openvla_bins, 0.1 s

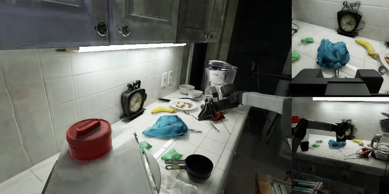R 300 117 898, -88 29 37, 24 -39 89, 29. Camera 507, 3 -93 -36

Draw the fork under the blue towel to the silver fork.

126 129 128 128 128 127 98
